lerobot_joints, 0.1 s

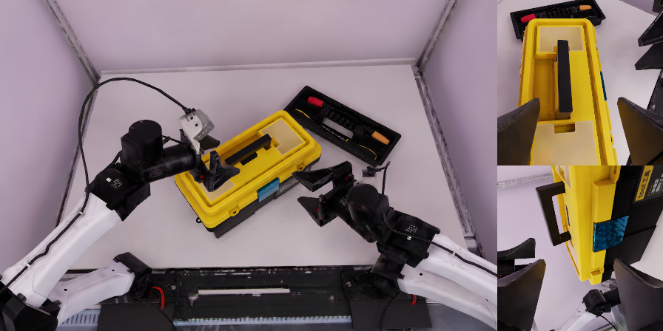R joints 54 29 25 -18 20 99, 177 -102 208, 78 51 -36, -30 -19 -93, 79. L joints -34 54 50 -15 25 4, 224 69 280, 47 -84 -27, -86 -51 8, 85. Camera -199 -9 956, 51 3 -86, -1 -100 -4
{"right_j1.pos": 54.2, "right_j2.pos": 29.2, "right_j3.pos": 25.0, "right_j4.pos": -18.2, "right_j5.pos": 19.6, "right_j6.pos": 98.9, "right_grip.pos": 89, "left_j1.pos": -34.3, "left_j2.pos": 53.9, "left_j3.pos": 50.3, "left_j4.pos": -14.7, "left_j5.pos": 25.0, "left_j6.pos": 3.6, "left_grip.pos": 96}

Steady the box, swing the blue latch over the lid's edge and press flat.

{"right_j1.pos": 54.1, "right_j2.pos": 29.5, "right_j3.pos": 24.9, "right_j4.pos": -19.1, "right_j5.pos": 18.5, "right_j6.pos": 98.6, "right_grip.pos": 90, "left_j1.pos": -33.8, "left_j2.pos": 53.2, "left_j3.pos": 52.0, "left_j4.pos": -12.1, "left_j5.pos": 22.3, "left_j6.pos": 5.1, "left_grip.pos": 97}
